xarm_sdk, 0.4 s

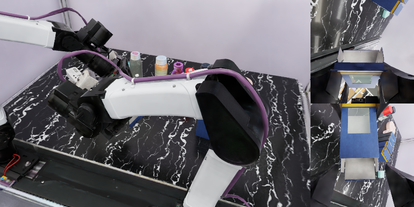R 158 -51 195, 89 16 -42, 43 -55 72, 86. L 253 6 175, 22 -67 -71, 43 -58 69, 62. Camera -305 -324 651, 72 31 -63, 40 -92 0
right.set_servo_cartesian([157.6, -51.5, 195.3, 120.2, -33.9, 82.1])
right.set_gripper_position(848)
left.set_servo_cartesian([252.6, 6.4, 175.1, 135.8, 9.6, 27.6])
left.set_gripper_position(613)

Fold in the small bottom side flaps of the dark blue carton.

right.set_servo_cartesian([156.8, -50.3, 193.5, 120.7, -33.8, 82.1])
right.set_gripper_position(844)
left.set_gripper_position(562)
